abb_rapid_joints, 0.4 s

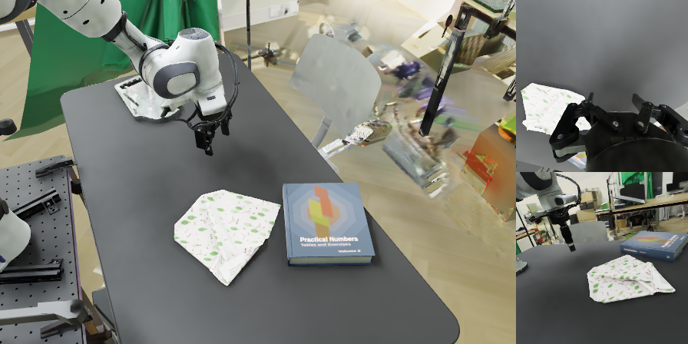R joints 18 27 -7 -120 0 151 59, 591 105 87, 7 -5 -100, 73 68 2, 88. Camera 384 -771 909, 24 65 -72, 94 -35 0
MoveAbsJ [18.0,27.3,-7.0,-120.4,-0.2,151.4,58.8], vmax, fine, tool0;
g_MoveTo 88.4;

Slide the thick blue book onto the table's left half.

MoveAbsJ [14.4,28.0,-8.8,-120.3,2.6,153.0,59.6], vmax, fine, tool0;
g_MoveTo 88.1;
